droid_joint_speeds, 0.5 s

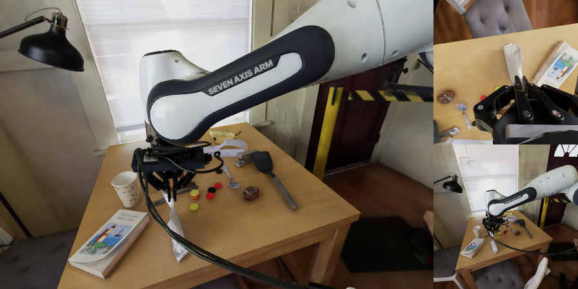R joints 13 48 -7 -66 7 119 61, 774 133 176, 8 5 -100, 80 59 9, 9. Camera 469 435 536, 42 -78 -47, -89 -45 -6

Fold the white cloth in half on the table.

[-0.01, 0.00, 0.01, 0.01, -0.01, -0.01, 0.00, 1.00]
